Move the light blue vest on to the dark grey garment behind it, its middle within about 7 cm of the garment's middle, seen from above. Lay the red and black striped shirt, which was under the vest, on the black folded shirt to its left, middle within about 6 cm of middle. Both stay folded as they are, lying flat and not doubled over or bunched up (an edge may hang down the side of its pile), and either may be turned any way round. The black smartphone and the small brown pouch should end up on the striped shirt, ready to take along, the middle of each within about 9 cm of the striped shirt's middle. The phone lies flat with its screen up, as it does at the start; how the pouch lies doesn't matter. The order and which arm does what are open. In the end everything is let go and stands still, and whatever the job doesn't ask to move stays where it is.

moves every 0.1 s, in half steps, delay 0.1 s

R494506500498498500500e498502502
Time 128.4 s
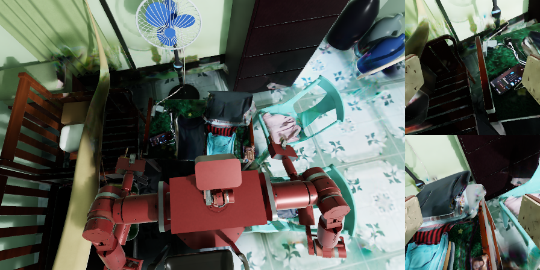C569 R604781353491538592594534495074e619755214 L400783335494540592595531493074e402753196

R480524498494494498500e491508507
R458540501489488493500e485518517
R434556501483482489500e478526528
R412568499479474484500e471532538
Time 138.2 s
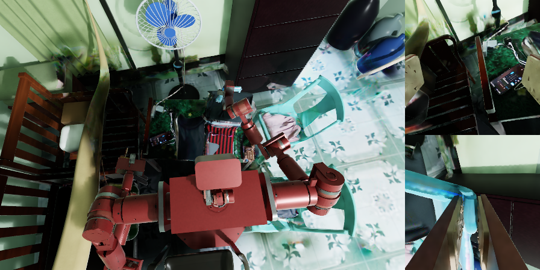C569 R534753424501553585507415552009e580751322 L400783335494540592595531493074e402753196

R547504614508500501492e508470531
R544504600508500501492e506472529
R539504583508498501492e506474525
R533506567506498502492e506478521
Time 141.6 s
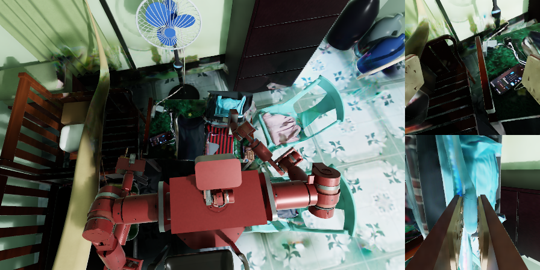C569 R542806398498571570508430571009e599768302 L400783335494540592595531493074e402753196

R501568468480500504492e462510455
R499530484490500501492e484504481
R498506496
hold
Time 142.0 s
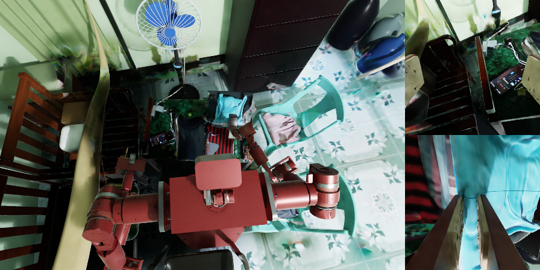C569 R543815393497577563509437577009e592770295 L400783335494540592595531493074e402753196

hold
hold
R501506508
R501514516
R501510512
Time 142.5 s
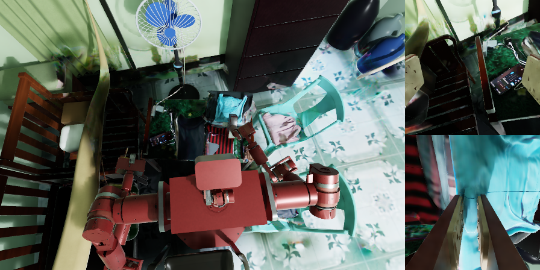C569 R543817395498577563509437577009e592770295 L400783335494540592595531493074e402753196

R501508510
R501512512
R501510510
R500504504502500500526
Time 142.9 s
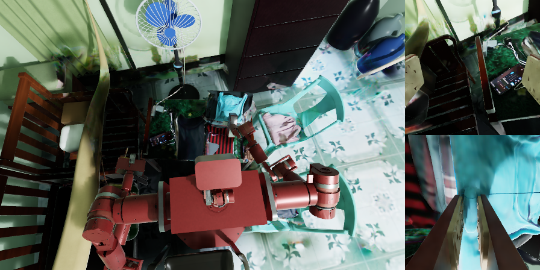C569 R543819397498577563508437577009e592769297 L400783335494540592595531493074e402753196

R500500502500500500526
R500500500500500500509
hold
hold
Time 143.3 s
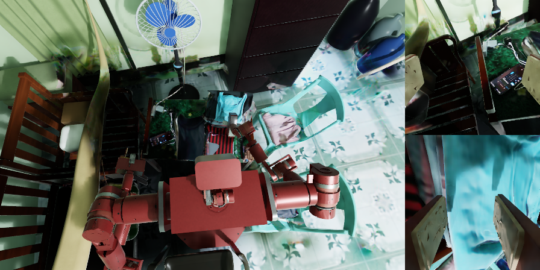C569 R543818398497577564509437577034e592769297 L400783335494540592595531493074e402753196

hold
R498490496500500500505
R499480490500500500505
R499476488500500500508
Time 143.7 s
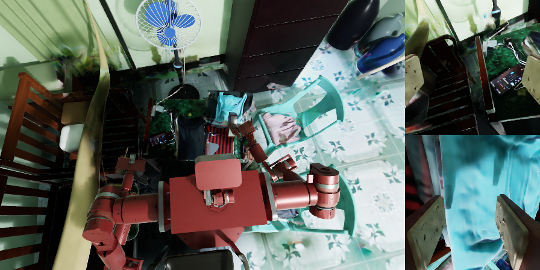C569 R543817397497577564509436577038e592769297 L400783335494540592595531493074e402753196

R499478488500500500506
R499478488500500500507
R499478488500500500506
R499488492
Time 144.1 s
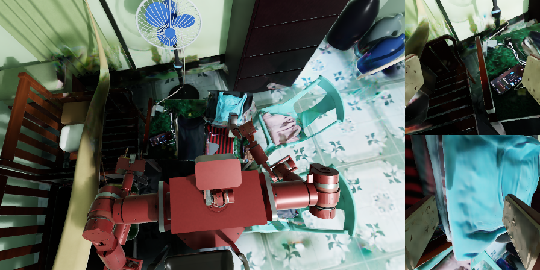C569 R543812395497577564509436577050e592769296 L400783335494540592595531493074e402753196

R500496498
hold
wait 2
R507504491e505504492
R527514470496502502500e518512473
